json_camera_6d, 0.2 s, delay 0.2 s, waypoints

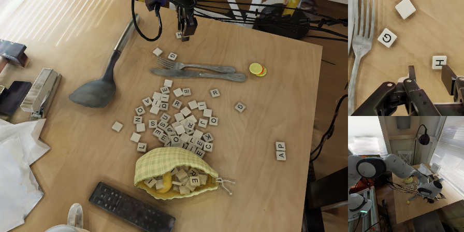R 26 -229 683, -1 45 89, -22 -87 44, 39. Camera 539, -1 -45 -89
{"arm": {"position": [0.026, -0.229, 0.683], "rotation": [-0.976, 0.193, -0.105, -0.219, -0.871, 0.440], "gripper": 0.039}}

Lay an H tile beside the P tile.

{"arm": {"position": [0.022, -0.239, 0.699], "rotation": [-0.981, 0.176, -0.083, -0.194, -0.875, 0.444], "gripper": 0.040}}
